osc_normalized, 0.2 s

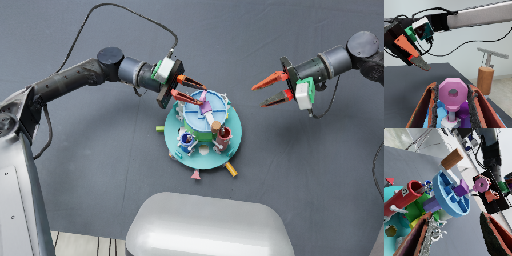R 457 -106 282, -44 86 -25, 49 47 74, 41. L 437 33 286, -31 -94 13, -95 31 1, 25. Camera 159 23 1027, 26 3 -96, 10 -99 0

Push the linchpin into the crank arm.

[0.000, 0.000, 0.000, 0.000, 0.000, 0.000, -0.02, 0.000, 0.002, -0.017, 0.000, 0.000, 0.000, 0.70]
